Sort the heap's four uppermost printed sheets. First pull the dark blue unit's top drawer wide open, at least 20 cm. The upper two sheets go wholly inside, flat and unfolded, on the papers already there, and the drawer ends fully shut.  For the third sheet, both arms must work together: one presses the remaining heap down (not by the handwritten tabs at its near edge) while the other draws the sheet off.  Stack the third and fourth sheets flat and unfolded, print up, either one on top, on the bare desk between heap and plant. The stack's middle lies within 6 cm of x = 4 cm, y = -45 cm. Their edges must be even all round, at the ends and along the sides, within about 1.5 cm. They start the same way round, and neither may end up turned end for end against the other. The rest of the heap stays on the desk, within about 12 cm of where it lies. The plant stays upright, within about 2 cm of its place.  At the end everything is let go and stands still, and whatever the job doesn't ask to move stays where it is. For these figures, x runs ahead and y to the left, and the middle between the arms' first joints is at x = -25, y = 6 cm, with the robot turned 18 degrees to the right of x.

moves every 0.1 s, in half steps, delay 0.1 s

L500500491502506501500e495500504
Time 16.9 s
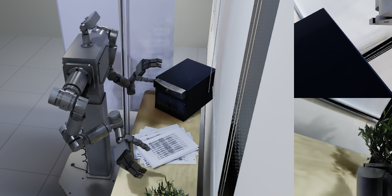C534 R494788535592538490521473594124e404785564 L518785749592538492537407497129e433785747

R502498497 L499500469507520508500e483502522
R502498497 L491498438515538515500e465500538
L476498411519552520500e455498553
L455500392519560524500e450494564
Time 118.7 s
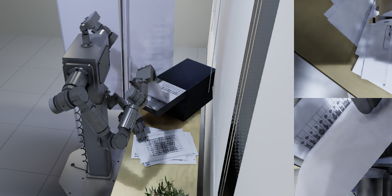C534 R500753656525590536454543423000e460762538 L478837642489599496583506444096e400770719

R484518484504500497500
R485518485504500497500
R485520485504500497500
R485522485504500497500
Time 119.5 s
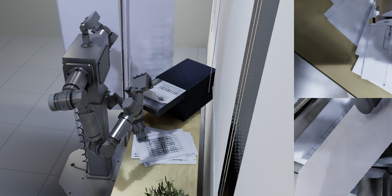C534 R495762651529588539455548425000e446773539 L478837642489599496583506444096e400770719

R507520508
R510518515
R513514518
R514512519
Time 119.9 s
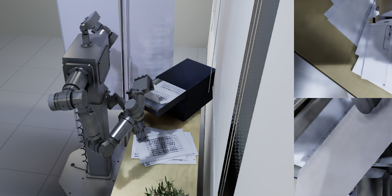C534 R498766654528588539455548425000e445774543 L478837642489599496583506444096e400770719

R515510518
R516508520
R516508520
R516506520
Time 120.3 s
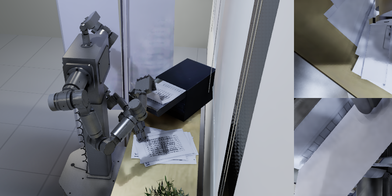C534 R501768658528588539455548425000e447774548 L478837642489599496583506444096e400770719

R516504520
R518504521
R518504521
R516504520
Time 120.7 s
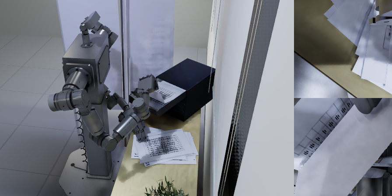C534 R505770662528588539455548425000e449773553 L478837642489599496583506444096e400770719

R509502512
R508500511
R511500513
R511500513
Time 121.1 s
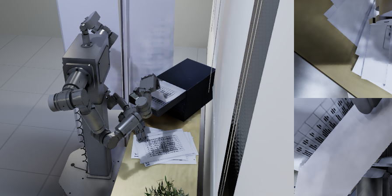C534 R507770665528588539455548425000e450772556 L478837642489599496583506444096e400770719

R511500513
R509502512
R509500512
R508500511
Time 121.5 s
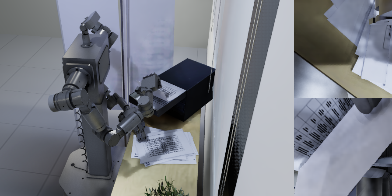C534 R509771667528588539455548425000e452770559 L478837642489599496583506444096e400770719

R506500510
R507500508
R507500508
R505500507
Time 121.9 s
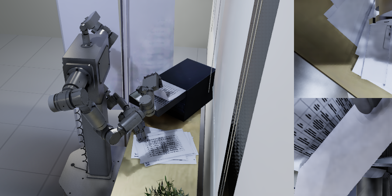C534 R511771669528588539455548425000e453769561 L478837642489599496583506444096e400770719

R504500505
R504500505
R504500505
R503500504
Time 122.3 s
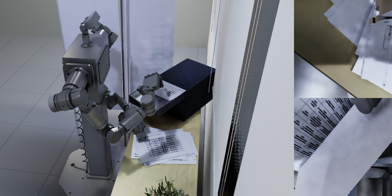C534 R512771670528588539455548425000e453768562 L478837642489599496583506444096e400770719

R503500504
R503500504
R503498504
R503500504
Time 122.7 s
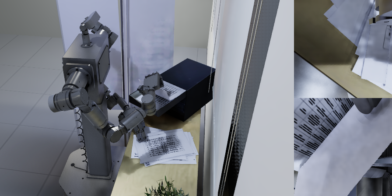C534 R512771671528588539455548425000e454768563 L478837642489599496583506444096e400770719

R504500505
R504500505
R503500504
R503500504
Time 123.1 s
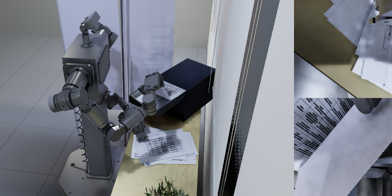C534 R513771672528588539455548425000e454767564 L478837642489599496583506444096e400770719

R503500504
R503500504
hold
hold
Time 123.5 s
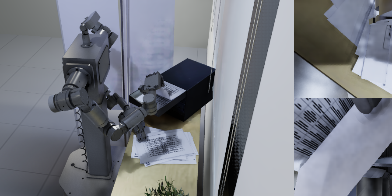C534 R514771672528588539455548425000e455767565 L478837642489599496583506444096e400770719

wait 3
R504500500
R507502499
R507504499
R508504498
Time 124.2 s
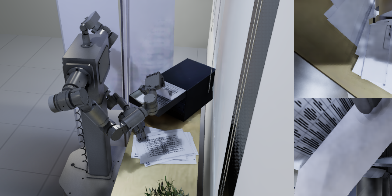C534 R515772672528588539455548425000e455766566 L478837642489599496583506444096e400770719

R506496501499500502524
R505490503499500502524
R505484503496500503534
R501480503495500504522
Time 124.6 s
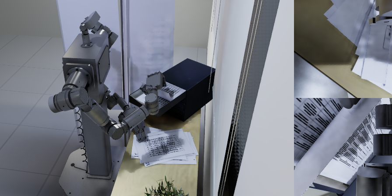C534 R516770673526589538454546424032e457764565 L478837642489599496583506444096e400770719

R502476501493500505527
R503474499491500509518
R503476495487504511519
R500482491485508515512
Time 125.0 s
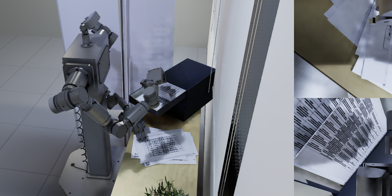C534 R515764673518593533450537422064e463759562 L478837642489599496583506444096e400770719

R501488487486512517512
R500490484484516521508
R501496489490510510500
R507496488490510506506e508490491
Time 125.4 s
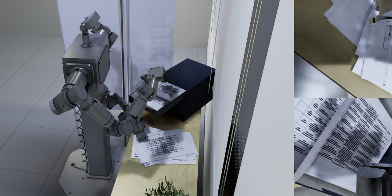C534 R515761671509597522440523423074e469753554 L478837642489599496583506444096e400770719

R498496487488512518506e501500503
R502494488489512512500
R501496489490510510507
R499498490489510512507
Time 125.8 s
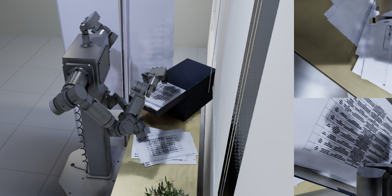C534 R514762668497599514432508427081e469753555 L478837642489599496583506444096e400770719

R500496491490510513500e476526546
R500496491491508511500e473528552
R494496494493508512506
R496496495494508510506
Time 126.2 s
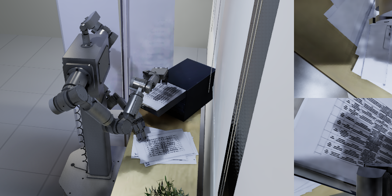C534 R513761666488599508427497432086e466756563 L478837642489599496583506444096e400770719

R498498495493506508500
R497498496495504509500
R497498496495504509500e479508546
R497498496496506507500e479506546
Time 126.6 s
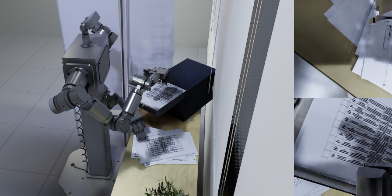C534 R513760665483598504425489435088e463757569 L478837642489599496583506444096e400770719

R497498498499504506500
R499498497497504505506
R499498497496504507506e485498540
R499498497496504507500e482496545
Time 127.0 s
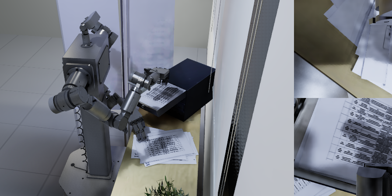C534 R513759664479598503423485438093e461758576 L478837642489599496583506444096e400770719

R497498498495504509500
R497498496496504507500
R498498495496504507500e485494535
R500498496494506506500e481492542
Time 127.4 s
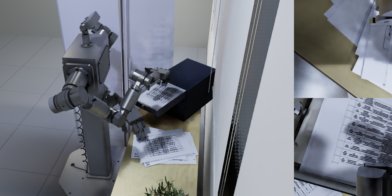C534 R513759663473596500422479441093e458757582 L478837642489599496583506444096e400770719

R496496500496506507500
hold
hold
Re495496513
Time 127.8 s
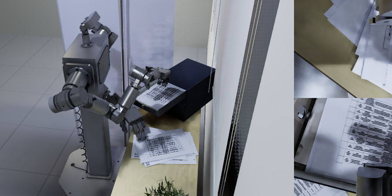C534 R513759663471596499421476443093e457755586 L478837642489599496583506444096e400770719

Re495496513
hold
hold
hold
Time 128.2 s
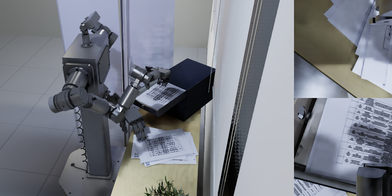C534 R512759663471596499421475443093e456756587 L478837642489599496583506444096e400770719

R499504493501500503500e498502499
R495512472506498506500e491518488
R488522448514498508500e478538474
R481530423518500508500e463554463
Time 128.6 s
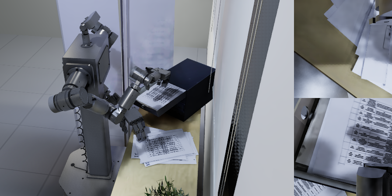C534 R511760658468595504422476442093e453760584 L478837642489599496583506444096e400770719

R475534401523500504500e452564455
R469534384523502499500e441566446
R458532374520504493500e432564441
R451526370515504485500e426556440
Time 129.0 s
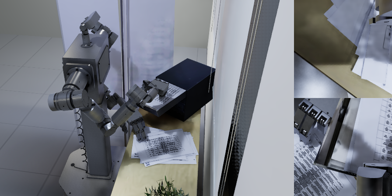C534 R505767634470593520421487439093e442772574 L478837642489599496583506444096e400770719

R443520376509504480500e426548445
R442514390504504477500e427538450
R443510409498502478500e437528458
R452504434496502482500e451518468
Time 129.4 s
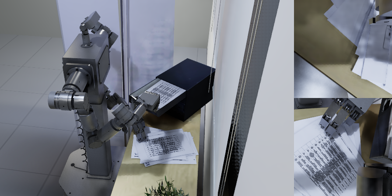C534 R494769611486596523419502441094e429780564 L478837642489599496583506444096e400770719

R470502463497500489500e470510481
R489502487e491504492
hold
hold
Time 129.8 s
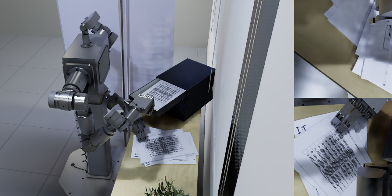C534 R490770607490597522420505441094e423782561 L478837642489599496583506444096e400770719

hold
hold
R497512501500502500512 L500494500
R495524504500504500512 L500488500
R494528506502502501506 L500486500
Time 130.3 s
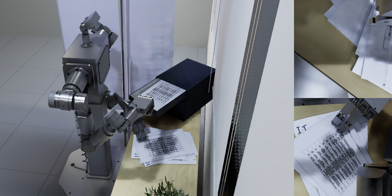C534 R489772606490597521419505442103e421782561 L478836642489599496583507445096e399770719

R494526506501502503500 L500486500
R494526506501502503512 L500492500
R494528506500504500512
R494528506500504500506 L500498500
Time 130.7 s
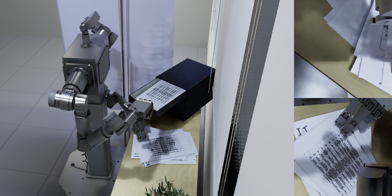C534 R488778608490597522418505443114e416783563 L478835642489599496583507445096e398770719

R494526506
R496524507502502501506
R496524507502502501506
R500520509501502503506
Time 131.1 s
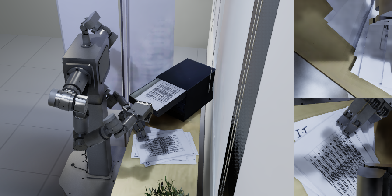C534 R488783609491597522417505445118e412783565 L478834642489599496583507445096e398769720

R504516509
R508508511
R511504513
R511502513
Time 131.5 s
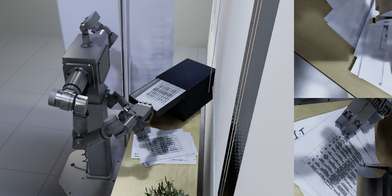C534 R489785611489597523417504445121e411783567 L478834642489599496583507445096e398769720

R509502512
R509502509
R508500507 L500498500
R506500506e503496515
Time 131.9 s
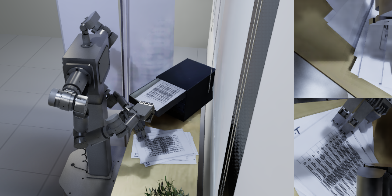C534 R491786613490597523417504445121e412783568 L478834642489599496583507445096e398769720

R505500507e503496515
R505500507
R506500506
R505500507
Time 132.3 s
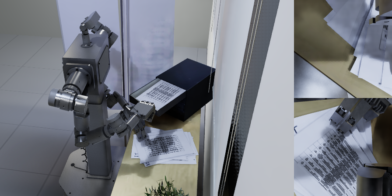C534 R492786615490597523417504445121e413782570 L478834642489599496583507445096e398769720

R505500507
R506500506
R508500507
R509500509
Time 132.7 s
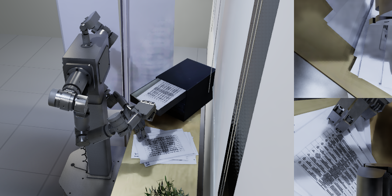C534 R493786616490597523417504445121e414782571 L478834642489599496583507445096e398769720

R509500509
R509500509
R509500509
R509500509
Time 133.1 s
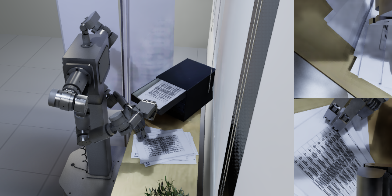C534 R495786618489597523417504445121e415782572 L478834642489599496583507445096e398769720

R510500510
R511500513
R511500513
R511500513
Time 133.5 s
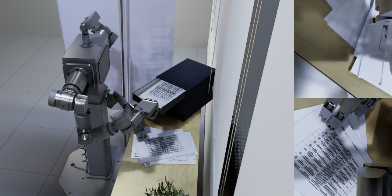C534 R497786620489597523417504445121e417781573 L478834642489599496583507445096e398769720

R513500514
R515500515e506502494
R515500515e507502492
R515500518
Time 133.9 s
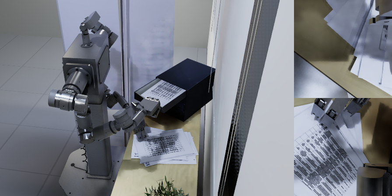C534 R500785624490596524416505445121e419780574 L478834642489599496583507445096e398769720

R516500520
R518500521
R514500517
R515500515e509502491
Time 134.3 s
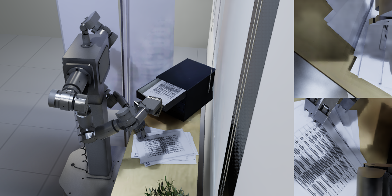C534 R503786627490597523416504445121e421780575 L478834642489599496583507445096e398769720

R517500519e513502489
R521500521
R518500521 L502498501
R518498521 L503498502
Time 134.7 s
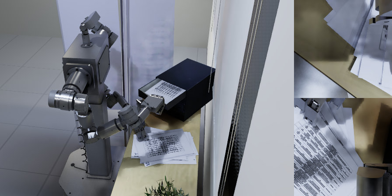C534 R506786632489597523416504445121e424779574 L478834642489599496583507445096e398770720

R519500520 L503500502
R519500520e517500491 L513500505
R520498522e516500488 L524498511
R521500521 L527498513
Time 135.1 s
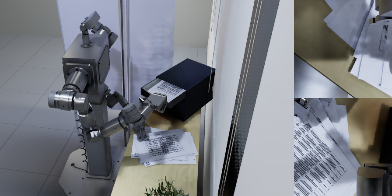C534 R511785636489597524416504445121e428778575 L480834643488599496583507444096e400770720

R519500520 L525500512
R518500521 L526500510
R518500521 L528498511500498500500
R518498521e517498491 L527498513
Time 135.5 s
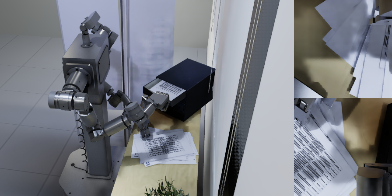C534 R514786640489597523416504445121e431777575 L486834646489599496583507445096e403773721

R518498521e518498487 L525498512
R521498521 L525500512
R519500520 L525500512
R518500521 L527498513
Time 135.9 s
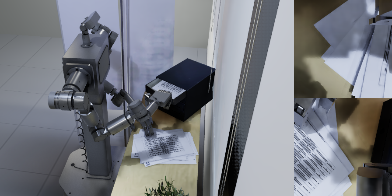C534 R518786645490597523416504445121e435776575 L491833648489599496583507445096e407774722

R518498521 L525498512500498500500
R518498521e520494488 L526498510
R518500521e522494485 L526498510
R521500521 L527500513
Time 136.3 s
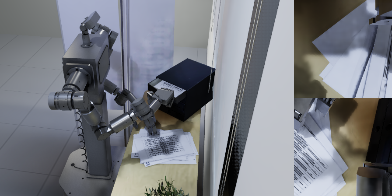C534 R522785650490597524416504445121e439774575 L497833650489599496584507446096e410776723

R519500520 L525500512
R518500521 L525498512500498500500
R518498521 L525498512
R518498521e524490490 L525500512
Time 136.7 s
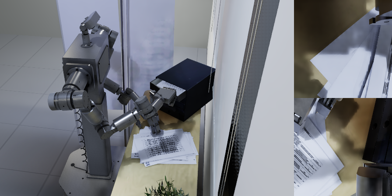C534 R526786654490597522416504445121e443771575 L502833653489599496584507447096e415777724

R518500521e525490489 L528500511
R521500521 L528498511
R518498521 L525498512499498497500
R516498520 L524498511
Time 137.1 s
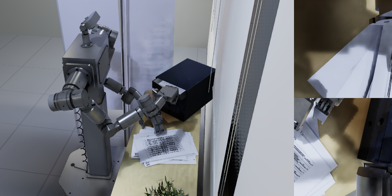C534 R530786658490597522416504445121e448769575 L507833655489599496585507447096e419779725

R516498520 L524498511
R514498517e522488489 L524498511502500501500
R513498514e522490485 L520498509
R512500511 L519496506502498501500
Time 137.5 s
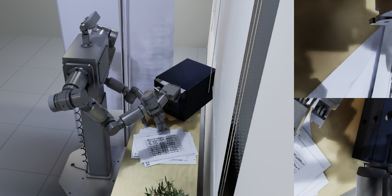C534 R532785662490597524417504445120e452765575 L512833657489599496585507447096e422779726

R511500513 L516496504503498502500
R508500511 L514496503
R507500508 L512496502503500502500
R507498508e513492489 L510496503505500503500
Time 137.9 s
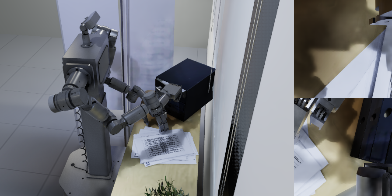C534 R535786664490597522416504445121e455763575 L514832658487599498585510448096e425780726

R507498508e514492487 L511496504
R506500506 L512496502503500502500
R506500506 L511496501505500503500
R507500508 L511496501505500503500
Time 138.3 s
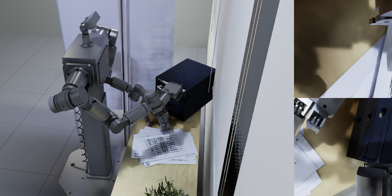C534 R536786666490597523417504445121e457762574 L516832659485599501585514449096e427780726

R507500508 L510496503505500503500
R497502494 L506498501
R488500480e492520473
R487502474e491522467
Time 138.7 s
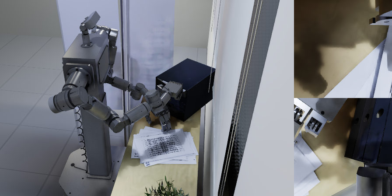C534 R535784665489596524417505445121e457762573 L518831659483599503585516449096e428780727

R487502474
R488500477
R489498478
R494498485
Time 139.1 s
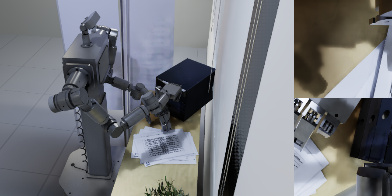C534 R533784660490596524416505445121e455765569 L518831659483599503585516449096e428780727

R495494488498500499493
R493490487500500500493
R494492485
R495492488500500500496
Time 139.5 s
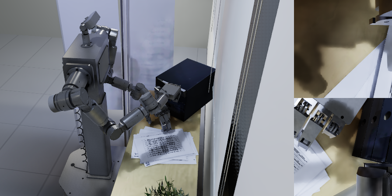C534 R532782658490596524416505445113e454767567 L518831659484599503585516449096e428780727

R496492491498500499495
R496492491
R498492492
R498492495500500500495
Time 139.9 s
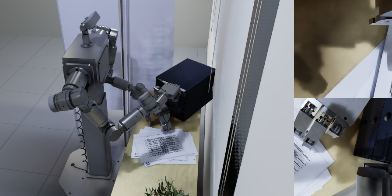C534 R531780656490597524416505445106e453768566 L518831659484599503585516449096e428780727

R497492498500500500495
R497492498
R498492499
R498494499
